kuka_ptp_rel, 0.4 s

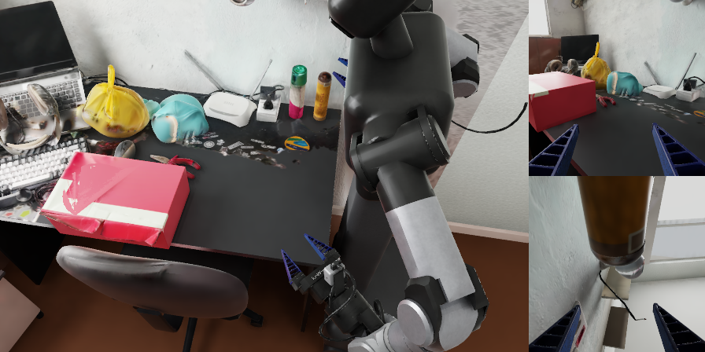R joints 50 -15 2 -83 -14 -89 101, 98 -368 230, 92 -16 36, 17 98 -1, 69. L joints 29 57 -40 -84 16 -80 86, 149 237 160, 72 -67 18, -68 -73 -1, 70. Camera 138 743 1092, 10 -60 -79, -99 -17 0

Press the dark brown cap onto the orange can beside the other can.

END
